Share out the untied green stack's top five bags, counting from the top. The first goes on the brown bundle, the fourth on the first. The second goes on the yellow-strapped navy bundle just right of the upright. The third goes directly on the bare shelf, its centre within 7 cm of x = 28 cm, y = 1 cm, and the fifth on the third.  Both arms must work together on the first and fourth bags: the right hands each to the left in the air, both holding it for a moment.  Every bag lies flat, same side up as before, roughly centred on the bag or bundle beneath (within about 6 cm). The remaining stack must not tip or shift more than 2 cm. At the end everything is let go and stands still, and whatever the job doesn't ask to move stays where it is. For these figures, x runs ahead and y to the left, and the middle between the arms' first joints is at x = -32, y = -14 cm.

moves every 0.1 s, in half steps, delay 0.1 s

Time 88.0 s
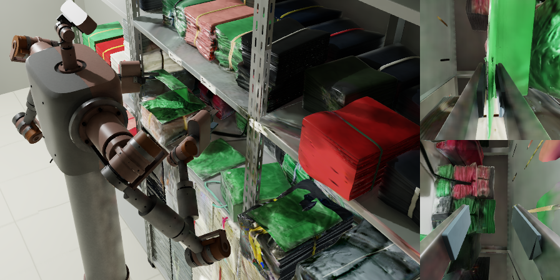C535 R511763650549511586507401509046e492782510 L442773761594510531491599493009e313783682

R672680479459544531500e522486536
R664680458461546532500e523484534
R642658441465544530500e522484533
R609622441472536522500e519486526
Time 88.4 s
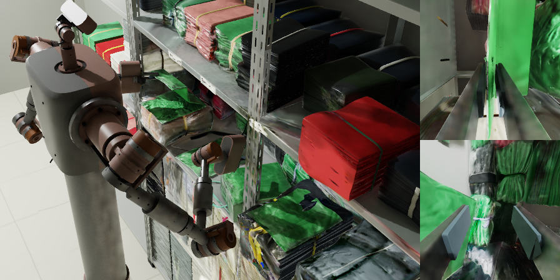C535 R544799642566546559535411529046e496780516 L442773761594510531491599493009e313783682

R564572460483522515500e511492516
R524528485494508506500e505496508
R506504499
hold
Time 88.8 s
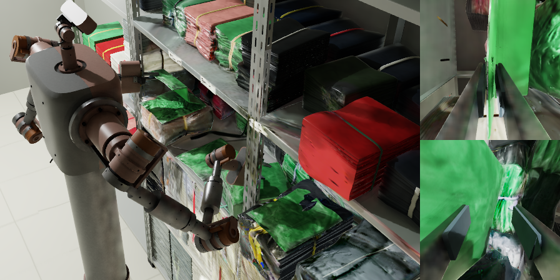C535 R552808637568554549544416532046e498778518 L442773761594510531491599493009e312783682

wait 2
R500510500 L496508495499500502492
R500520500 L489518491498500503492
R500526500 L486522489497500505492
R498528499 L486522489497500505492
